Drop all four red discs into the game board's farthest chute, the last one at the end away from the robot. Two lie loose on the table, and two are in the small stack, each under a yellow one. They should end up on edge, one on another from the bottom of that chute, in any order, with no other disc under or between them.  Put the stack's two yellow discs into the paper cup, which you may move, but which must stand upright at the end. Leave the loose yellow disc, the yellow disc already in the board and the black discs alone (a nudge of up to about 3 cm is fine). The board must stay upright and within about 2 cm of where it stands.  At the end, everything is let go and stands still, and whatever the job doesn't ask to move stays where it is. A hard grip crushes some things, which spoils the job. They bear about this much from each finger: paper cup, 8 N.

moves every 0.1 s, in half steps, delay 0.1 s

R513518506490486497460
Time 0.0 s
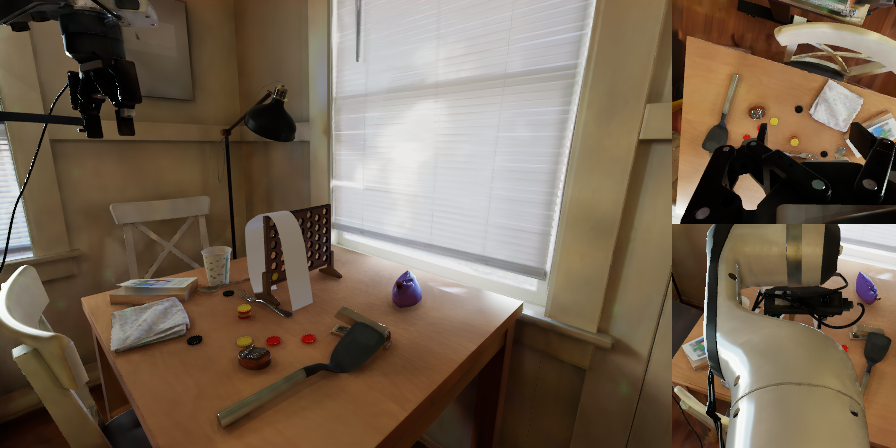C513 R412498386504600498413504549088e353439281

R524536512481472494460
R537552520474460493464
R545560528469454490474
R549560533469450490484
R550556537469448490494
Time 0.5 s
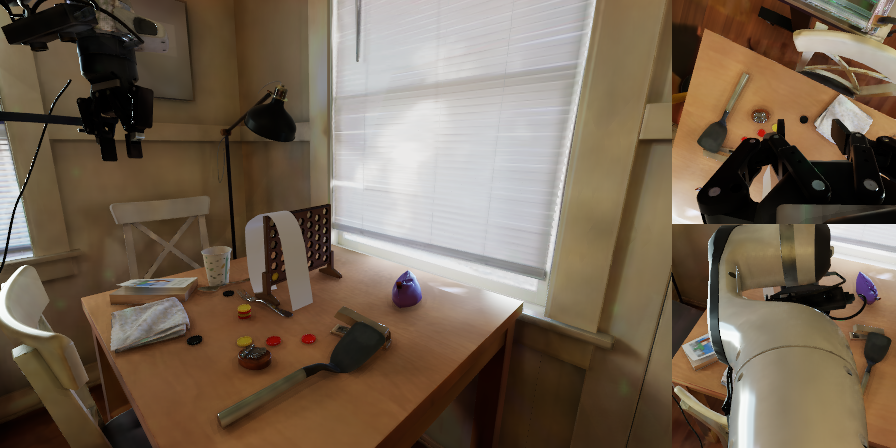C513 R416506387508599487406512532051e357436287

R553554538469448490500
R553552540469450490500
R557558543469450490500
R560562546469450490500
R560566548471450491500
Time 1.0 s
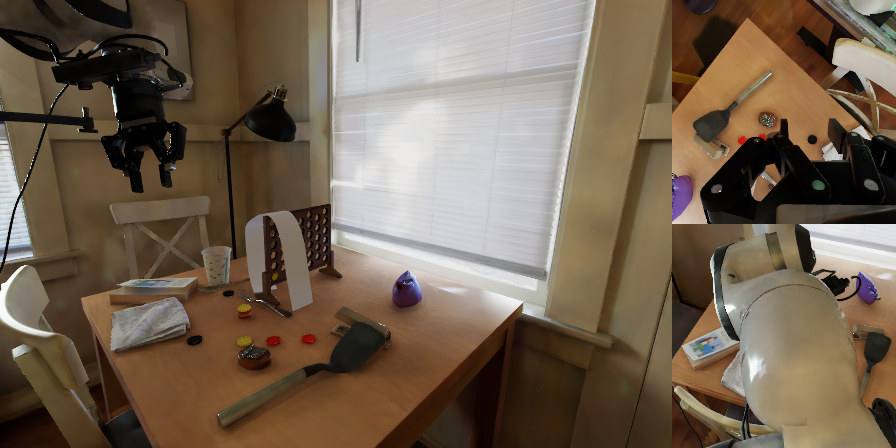C513 R424518391520594472402521499048e366432300

R562568547472452493500
R551554541479462495500
R551554541481466494500
R553554544480464492500
R552552543480466492500
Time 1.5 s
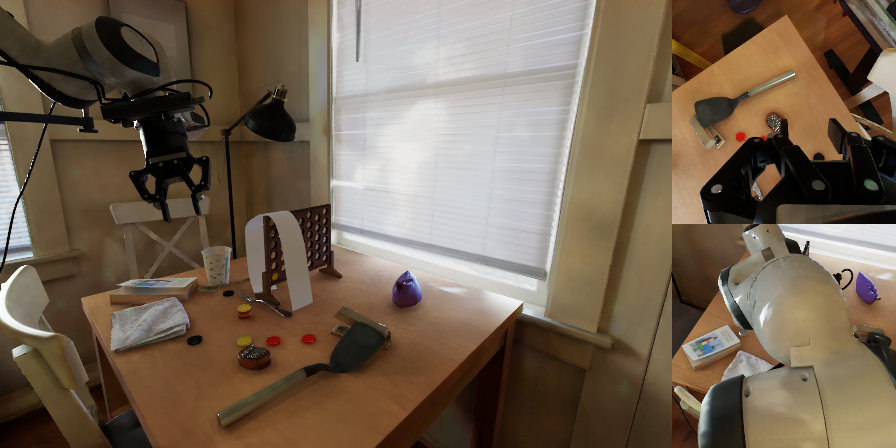C513 R433532396532588464407522472048e374431313

R553560544481466494500
R556566547481466494500
R560568548481466494500
R563572549481468494500
R563574549481468494500
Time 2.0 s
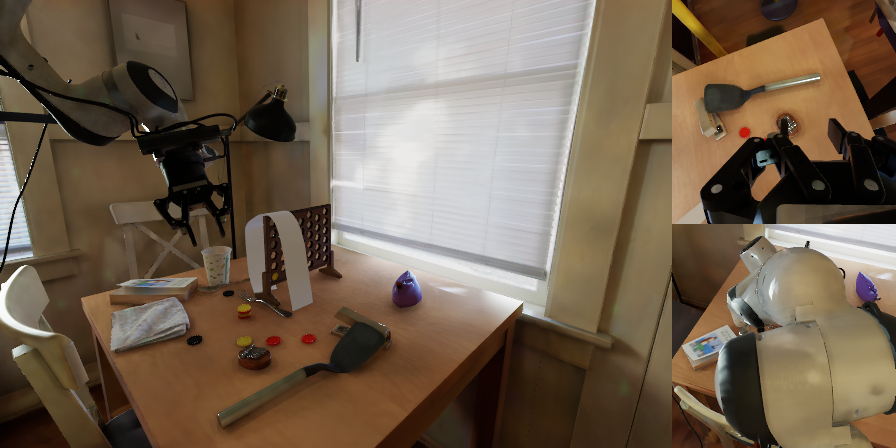C513 R442544401543581461416521450048e382433325

R566574550481468494500
R554556542486476497500
R554556542486476497500
R558558542486476497500
R566564546486472497500
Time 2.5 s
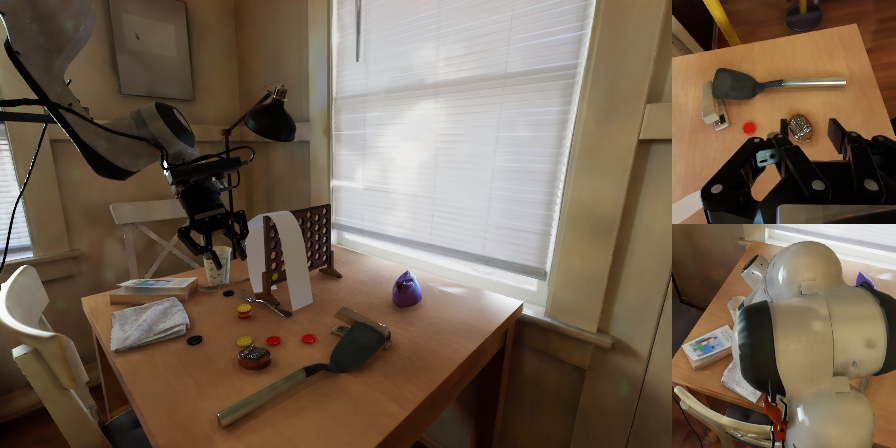C513 R450557407552575460426516435048e390438337

R557556539489478498500
R558560540488478496500
R560562542488476496500
R564568547485472495500
R554558542488478496500
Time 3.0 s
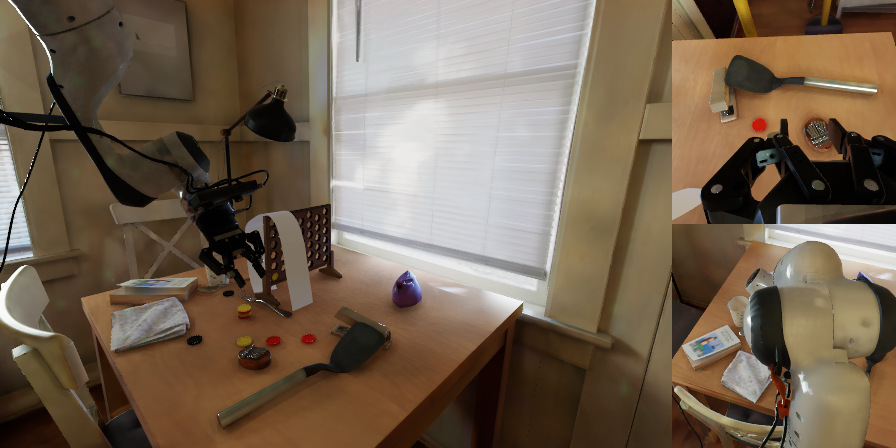C513 R459569411559571461436512424048e397444347

R554560542488478496500
R557562545488476496500
R560568548485472495500
R550554541488478496500
R548558538490480495500
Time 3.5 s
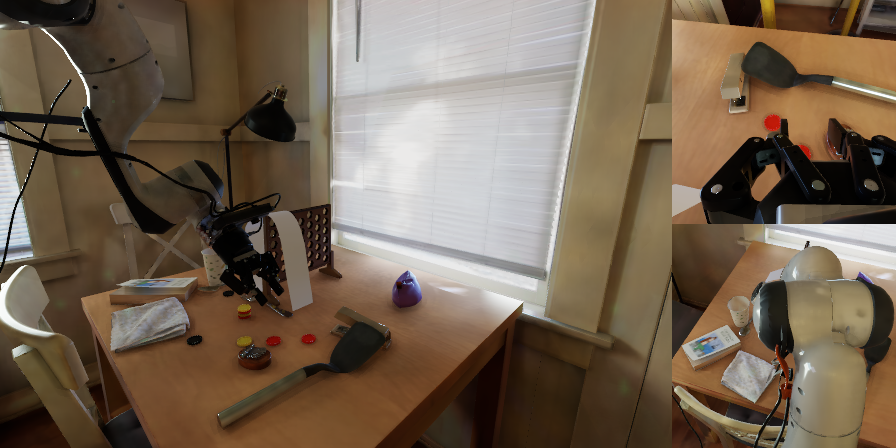C513 R467581416566566464448506415048e404452356

R547554536490482497500
R547550534492482496500
R541542530494486496500
R534538524497490497500
R529530519497492497500
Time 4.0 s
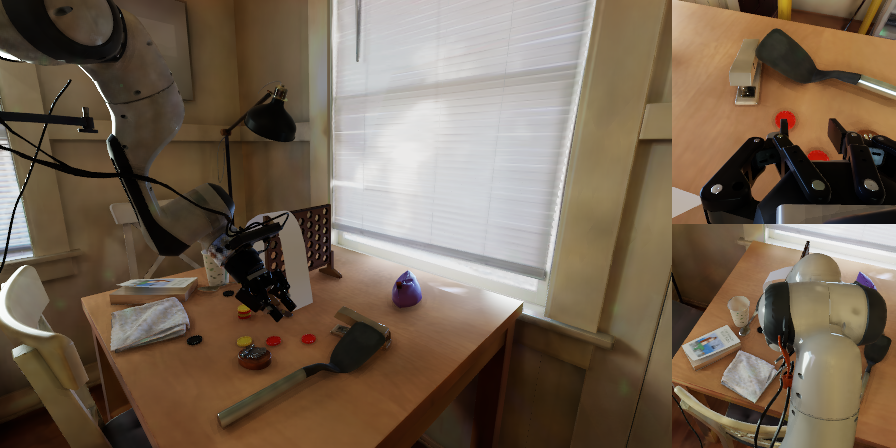C513 R474591418569563466455501411048e408460362

R526526518499494496500
R523520517499494498500
R523518515501494497500
R520514514501494497500
R519514512501494497500
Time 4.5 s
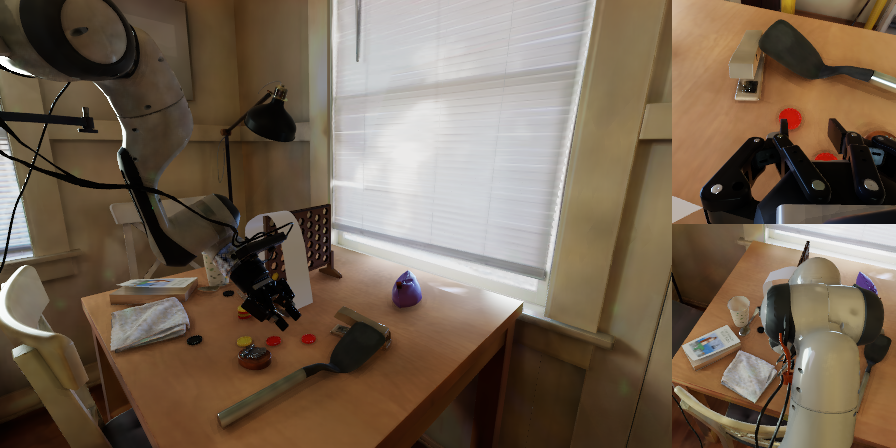C513 R476596419570563466457500410048e410464365

R519514512
R518510513
R516506513
R514502514
R512498515
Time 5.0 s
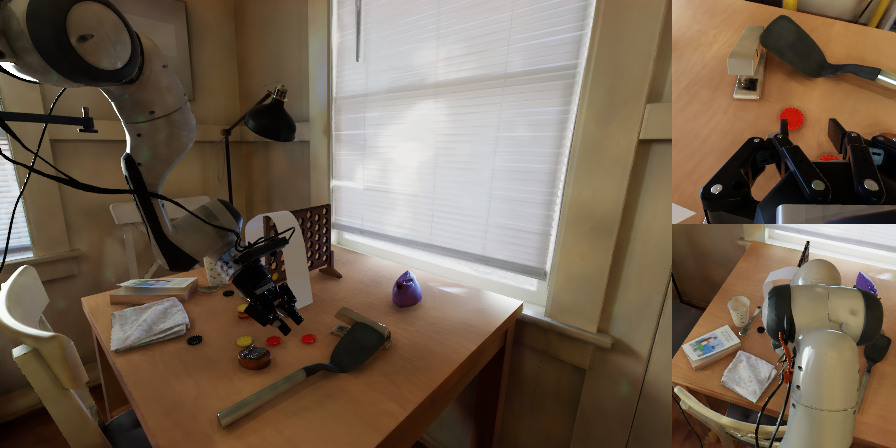C513 R477599418570563466458499409048e411466365

R509498512
R505498507
hold
hold
hold
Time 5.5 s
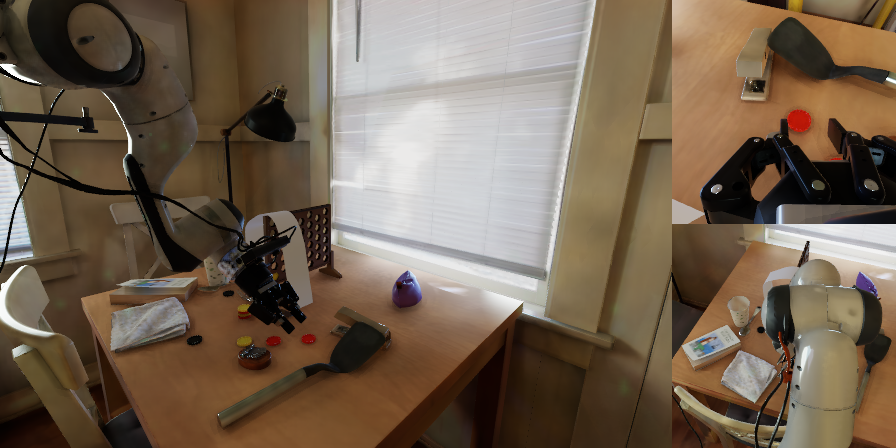C513 R479598420571562468459500409048e411466366

hold
hold
R513510495
R523518494
R525522493
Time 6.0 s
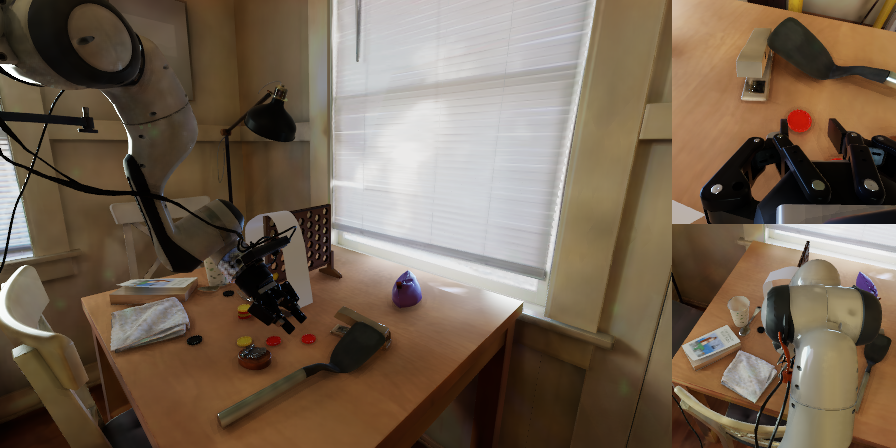C513 R479599420572562468459501409048e411467366

R526524495
R522522496
R520518497
R520516497
R518514497
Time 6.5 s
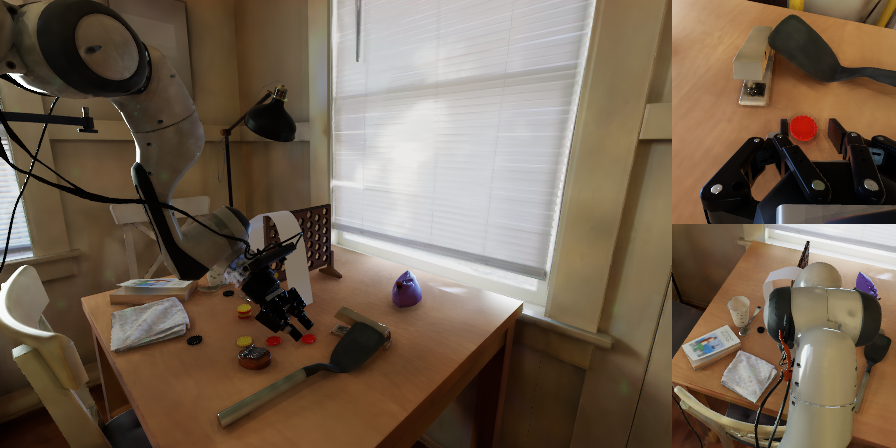C513 R483602419572562468459501409048e412469367

R516516496
R512520498
R509518497
R506512498
R504508499
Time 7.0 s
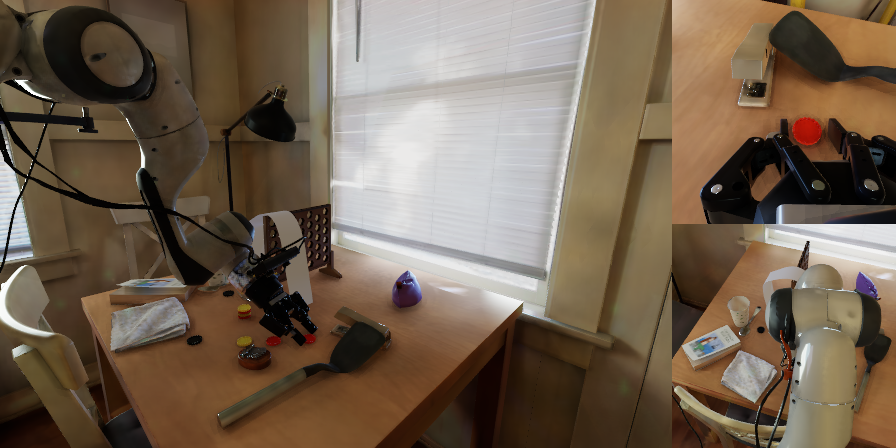C513 R485605418572561468459501409048e413471368

R504504499
R504504499
R504504499
R503504497
R501504497
R497504499
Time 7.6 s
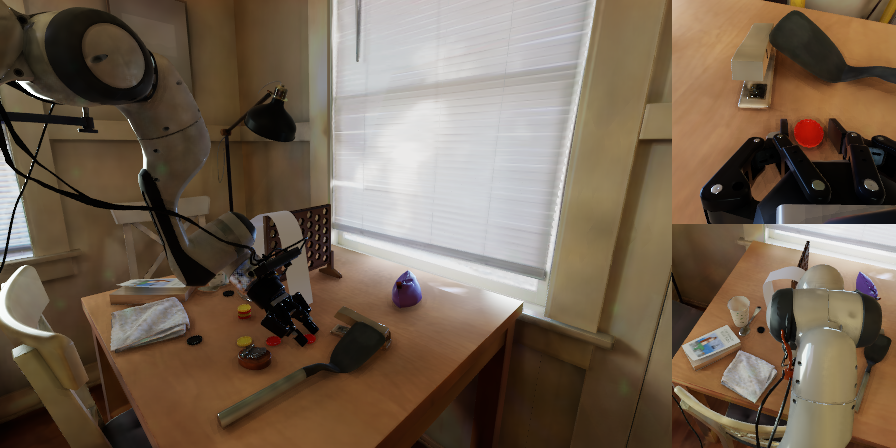C513 R486605418572562468459501409048e414471368

R496504500
R496504500
R496504500
R496504500
R496504500
R496500500
R493498498
R493498498
R493498498
R495498498
R496498500
R496498500
R496498500
R496498500498500501460
R496498500500500500460
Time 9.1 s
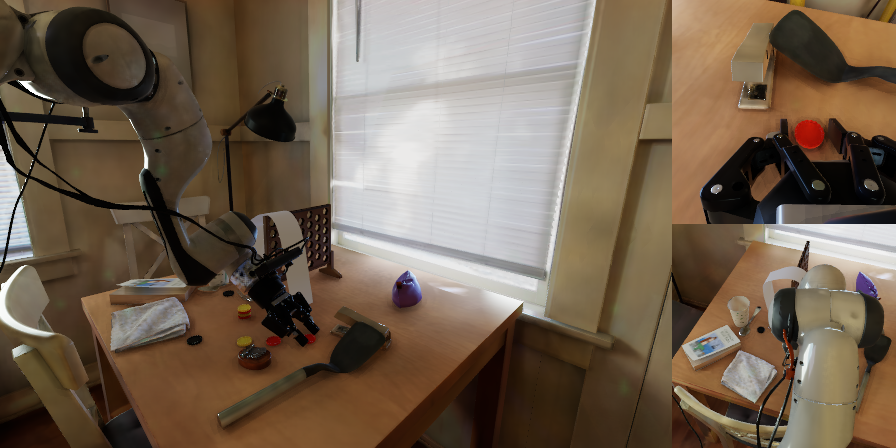C513 R487605418572562468459501409047e415471367

R497498497500500500460
R500500496500502500465
R500500494500502500469
R500500494500502500469
R500500494500502500469
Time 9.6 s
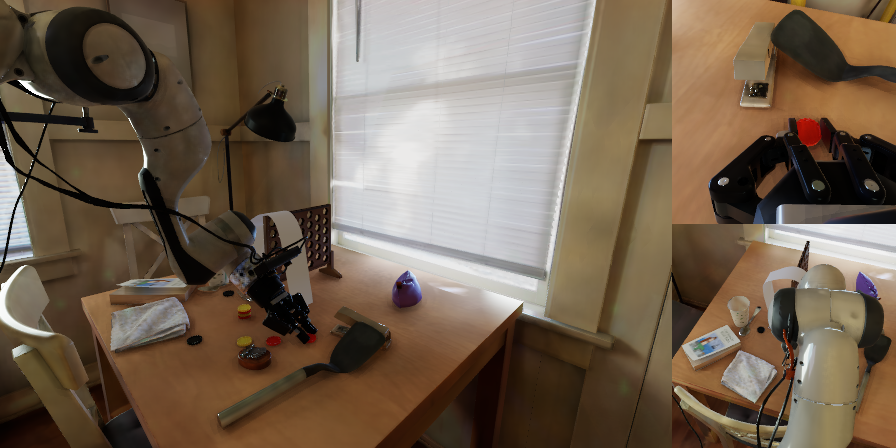C513 R486605419572562468459501409031e414471367

R500500494
R500500494
R500500494
R500500494
R498472494501502502490
R496444495501502504490
R478434499509500518490
R462430508514498531490
R448438509520498542490
R443448508521498545490
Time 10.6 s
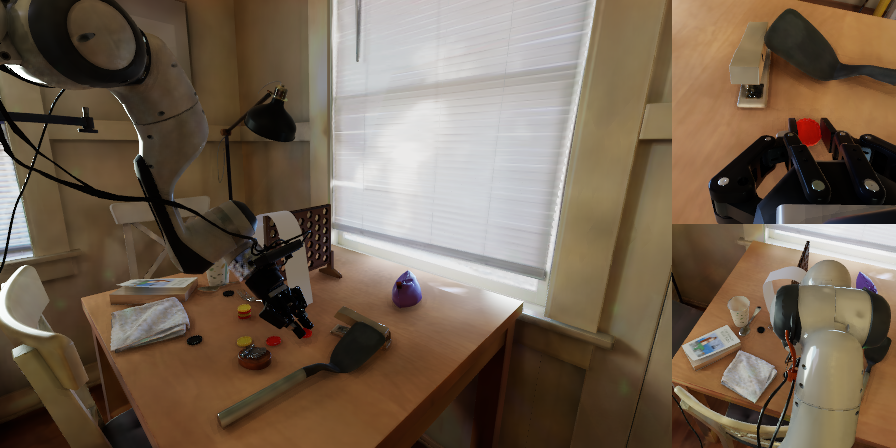C513 R483600419564570470456501410031e414466363

R440462505523496545490
R440472505523496545490
R438480506524496547490
R437482508524496547490
R438480510524494547490
